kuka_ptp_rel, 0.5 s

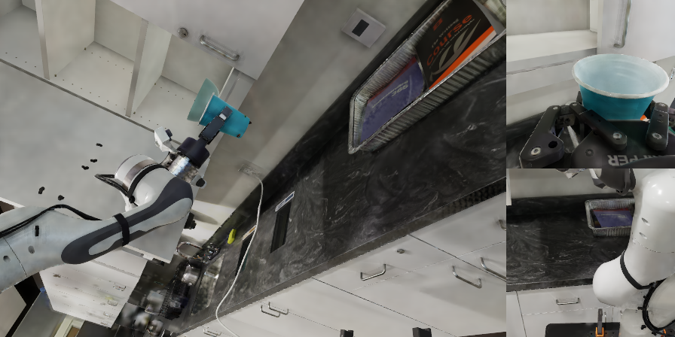R joints -9 -13 22 -131 -103 146 -59, 635 73 496, 89 -38 -24, -40 -92 -2, 80. Camera 73 -539 541, 57 80 -21, 24 -40 -88

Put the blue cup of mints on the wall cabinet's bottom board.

PTP_REL {A1 0.68, A2 2.08, A3 -0.84, A4 11.76, A5 14.72, A6 6.40, A7 -20.08}
GRIP(81.0)
